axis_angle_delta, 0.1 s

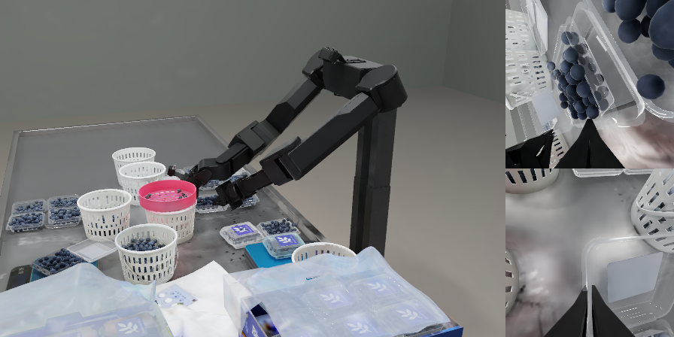R 618 -143 62, 59 -33 -74, -29 -94 19, 4. L 479 -119 38, 51 -64 -58, -36 45 -82, 0. Camera 997 1681 858, -33 -88 -34, -94 35 0

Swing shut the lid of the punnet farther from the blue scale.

right position: -0.1 -0.1 -0.1; rotation: -0.71 0.51 -0.48 0.2; gripper: 0.2
left position: -0.8 0.6 -1.3; rotation: 0.81 0.58 -0.06 1.9; gripper: 0.0
